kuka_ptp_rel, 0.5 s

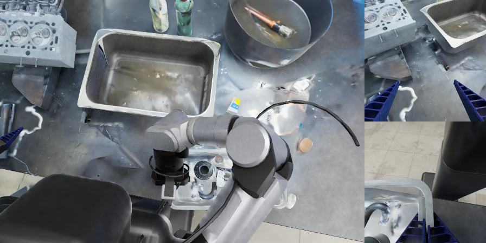R joints 65 -170 -67 -119 42 -69 -34, 109 -130 88, -69 -13 -71, -17 98 -1, 6. L joints 65 51 69 -130 125 51 136, 251 420 217, 77 -30 -57, -37 -93 -2, 103. Camera 182 -169 874, 24 6 -97, 17 -98 -2

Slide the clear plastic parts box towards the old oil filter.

R: PTP_REL {A1 2.55, A2 -0.82, A3 -3.32, A4 3.69, A5 -1.25, A6 0.08, A7 4.43}
R: GRIP(0.0)
